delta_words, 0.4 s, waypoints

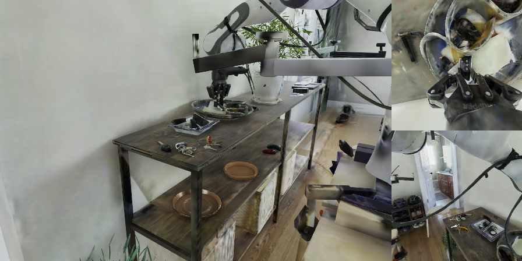R 109 281 1225, 0 100 -1, -77 -1 -64, 33. Camera 322, 0 32 95, 100 0 0

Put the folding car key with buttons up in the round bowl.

R down 1 away 1 tipaway 0 open 10
